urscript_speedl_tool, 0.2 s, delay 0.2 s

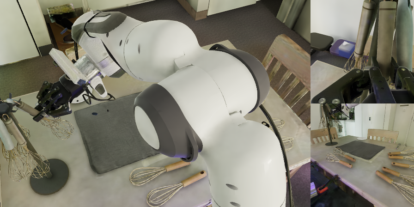R -344 635 478, -74 32 -59, -65 -9 76, 20. Camera 958, 0 77 63, 100 0 0

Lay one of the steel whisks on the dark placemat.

speedl(in_tool([0.002, 0.041, -0.016, 0.41, -0.24, -0.30]), a=5)
rq_move(254)
